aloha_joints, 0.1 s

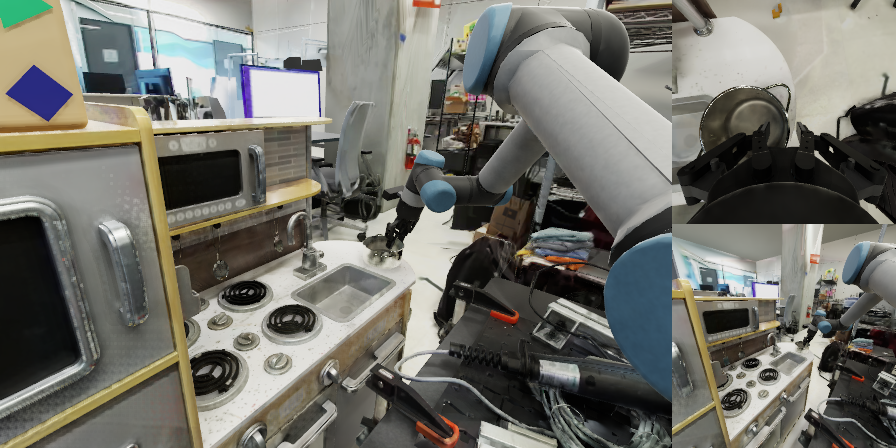R joints -226 -27 72 -149 -78 -39, 691 -461 54, 31 -4 -95, -10 -99 0, 43. Camera 198 403 473, 61 -71 -35, -75 -66 3
[-3.953, -0.469, 1.264, -2.607, -1.369, -0.683, 0.50]

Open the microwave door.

[-3.958, -0.511, 1.293, -2.596, -1.368, -0.688, 0.50]
